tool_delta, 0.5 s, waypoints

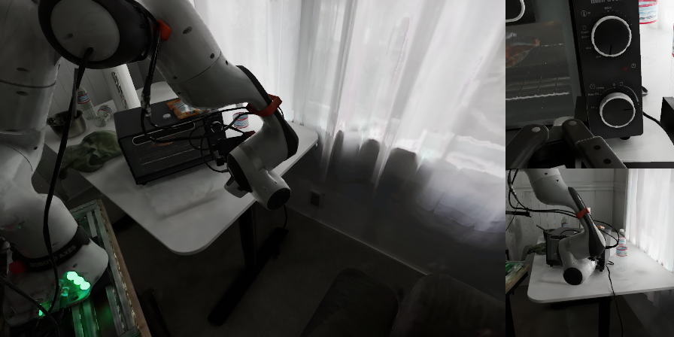R -114 513 745, -45 14 88, 89 12 43, 57. Camera 647, -4 63 77, 100 6 0

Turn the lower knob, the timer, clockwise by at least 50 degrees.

done
